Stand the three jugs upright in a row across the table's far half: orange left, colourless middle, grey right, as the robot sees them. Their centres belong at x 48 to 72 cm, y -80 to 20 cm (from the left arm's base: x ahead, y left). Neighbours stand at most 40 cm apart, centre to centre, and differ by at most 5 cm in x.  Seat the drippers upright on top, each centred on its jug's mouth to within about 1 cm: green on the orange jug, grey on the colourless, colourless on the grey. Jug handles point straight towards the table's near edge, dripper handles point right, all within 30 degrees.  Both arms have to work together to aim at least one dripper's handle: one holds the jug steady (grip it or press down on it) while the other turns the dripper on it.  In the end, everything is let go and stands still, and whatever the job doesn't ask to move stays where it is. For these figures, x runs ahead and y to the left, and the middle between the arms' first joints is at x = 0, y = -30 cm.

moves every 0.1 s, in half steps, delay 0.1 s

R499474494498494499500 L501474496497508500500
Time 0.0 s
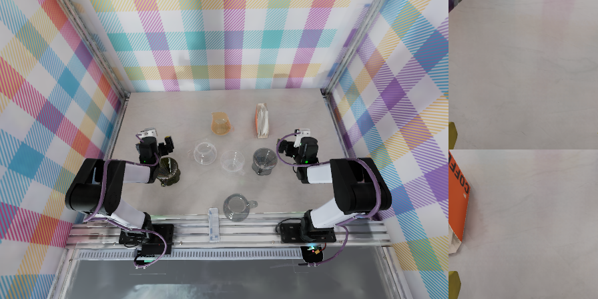C560 R577693372501547588600506496093 L422691372480545587597498524094

R497446490497488498500 L502446491493516502500
R493402482495478496500 L509400482488528503500
R488368479494470495500 L517364480486538505500
R478364466488462493500 L530356470481546506500
R468382446479458492500 L539374451472552507500
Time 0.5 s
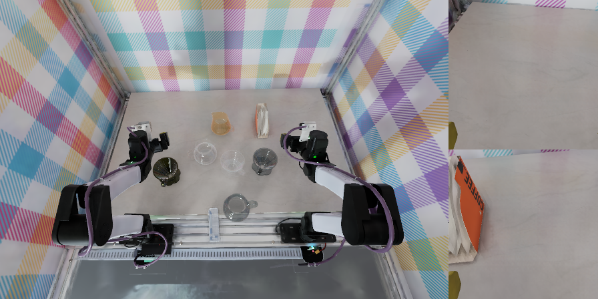C560 R577675370495545589600503504093 L422675370487546588599500515094

R458410426470456493500 L548402429461554509500
R453422415468456493500 L555414416460556507500
R448422406468456493500 L563414405461556509500
R444416401472456494500 L568412396465556507500
R440416393475458494500 L572414387466554505500
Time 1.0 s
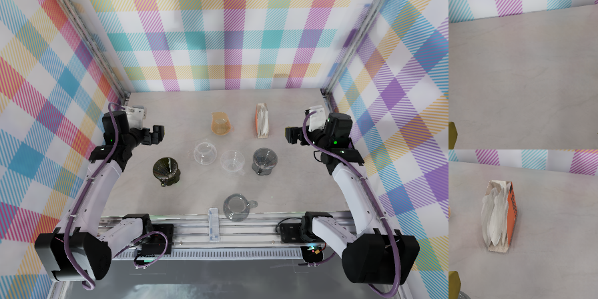C560 R572650361478552582597499526093 L429650361508558581599504487094

R436420385476458495500 L575416379469552504500
R429426377476458495500 L583422372469552504500
R426430375476460495500 L585426366472550504500
R434446384479464494500 L573440375475544504500
R448462399481472496500 L557458393478534503500
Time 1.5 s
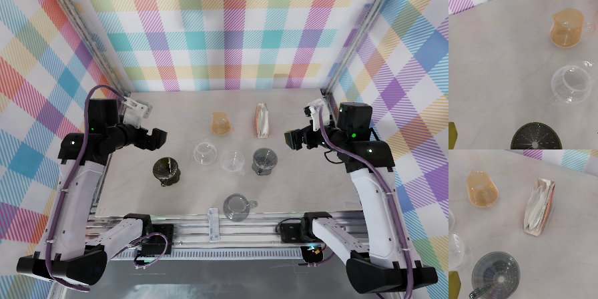C560 R560631344463560571588497548093 L442632344527569567591504459094

R465478417484480495500 L541474411479526502500
R476482432487486498500 L533480430483520502500
R485482446491492496500 L526482445487516500500
R489482457494496498500 L521482456490512500500
R490482463497498498500 L515484464492508501500
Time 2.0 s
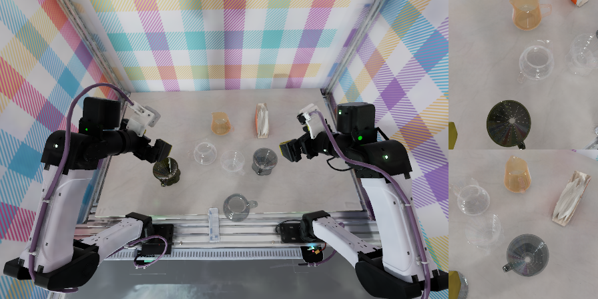C560 R552626331455566560579499561093 L450627330536576555583501444094

R496484469496500499500 L512482471494506501500
R498482473 L509482474
R499480474497502500500 L507482478497502500500
R496482475500500500500 L507482478
R495484476498500499500 L507482478497502500500
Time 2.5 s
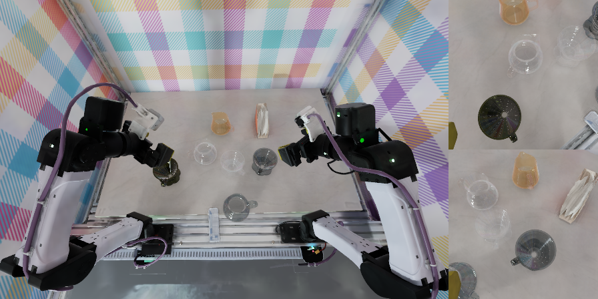C560 R550624328454567558578499563093 L453625327537577551580501441094

R499486482 L503484482
R504486485 L500486487
R506490492 L499490492
R506492492 L498490493
R505492494 L498488493
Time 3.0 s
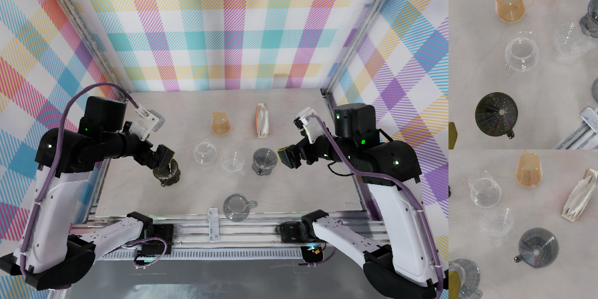C560 R549623326454568557577499563093 L454625325538578550580500440094

R505490494 L498488493
R504492495 L499490494
R502494497 L500494497
hold
hold
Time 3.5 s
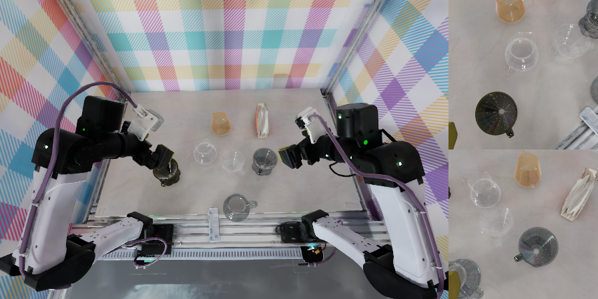C560 R550622325454568558578500562093 L453623324538578550580500440094

hold
hold
hold
R490516517503498502461 L500522513499508502460
R481534536502496504461 L501544526496516505460
R471554556504492505479 L504568538495524506463
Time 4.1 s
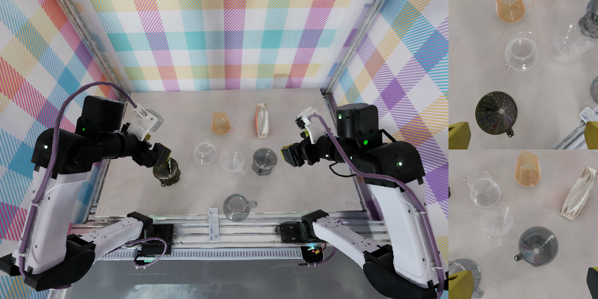C560 R550623325455568557578500562065 L453624324537578550580500440065

R460558570506490505500 L510582547495530506484
R454554578511488508500 L518580553496536505491
R461528563513490510500 L519554542502530501500
R459528565513488510500 L518552543503532500500
R457532568514486511500 L515554541506532499500
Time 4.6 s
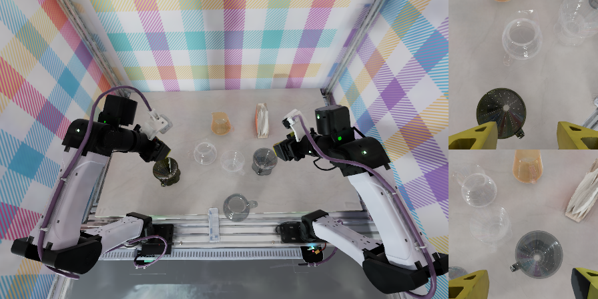C560 R546635334454569555578501563055 L452638331537585539572500431039

R452546574513486510500 L513572550502534501500
R461538559511486508500 L514560538500528500500
R462534561514486508500 L513558540500530500500
R458534563516486509500 L513560540501532498500
R455550574514486508500 L511578546499534502500
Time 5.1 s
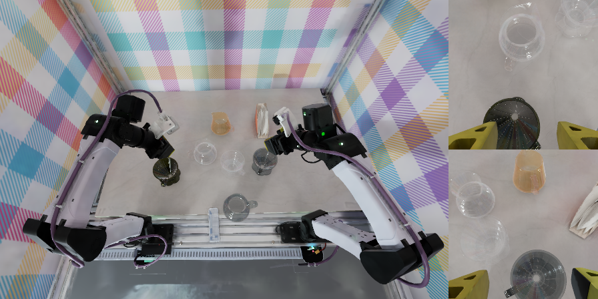C560 R541643344450566556575502566055 L453648338538587532562502422039

R463540557510486507500 L509564532498528499500
R463538557512486507500 L509562532498528499500
R459534559516486509500 L509562534500530497500
R455552567514484508500 L510580540497532500500
R465544551510486507500 L507568528496526499500
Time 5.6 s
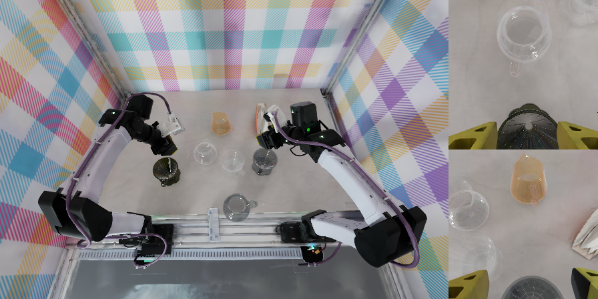C560 R536652355447564555573502568055 L454660346538589523550501413039

R462540551511486508500 L508566526497526498500
R461538556514484508500 L507568528498526499500
R457554565513484510500 L510584533496528499500
R465548547510486507500 L509568522494522498500
R465544547511486508500 L510556510495516496500
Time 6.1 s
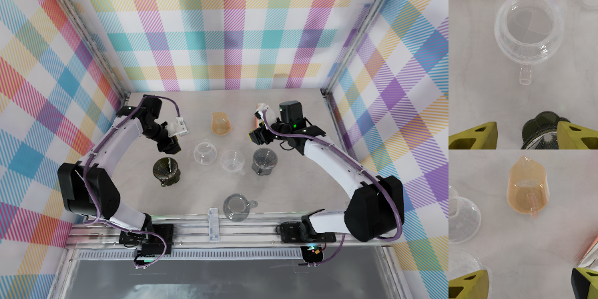C560 R530662365444563554570502571055 L454673353537592515538500407039

R463540553514486508500 L512546501499512494500
R458554563514484508500 L514552501499510494500
R467542548511486506500 L511548496495510494500
R465530547514486508500 L509538494494508495500
R464516548517486510500 L509524492496508495500
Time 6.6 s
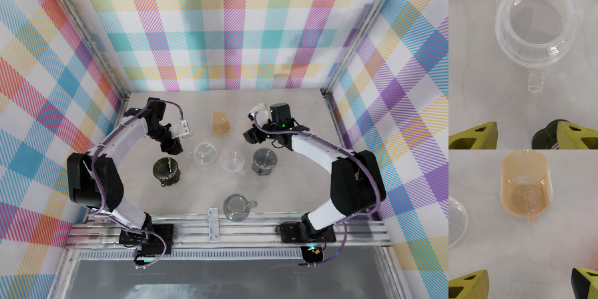C560 R526674373442562552568503573055 L455679356537592514535501406039

R461522553516486509500 L510518487496506495500
R463524547514486508500 L508518486495506494500
R469516539514488508500 L508520483494506495500
R469508532514488508500 L506516485494506495500
R471506526512488507500 L506510489496504495500
